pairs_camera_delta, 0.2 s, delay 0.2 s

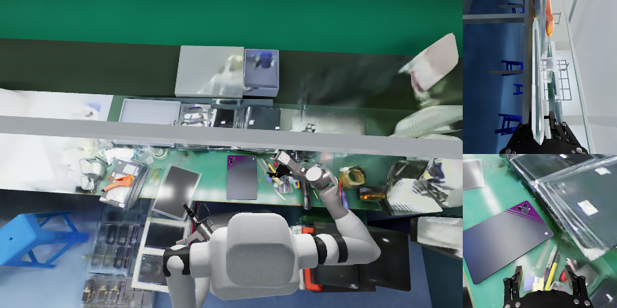R 206 64 1185, -57 -13 81, 55 -79 27, 70. L -244 258 1237, -64 -73 24, 0 -32 -95, 23. Camera 1258, -2 -33 -95

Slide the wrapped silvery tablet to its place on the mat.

R: position x=+0 y=+0 z=+0 grip=-4 | L: position x=+0 y=+3 z=+2 rotation rx=-0.5 ry=+0.4 rz=-0.3 grip=+1
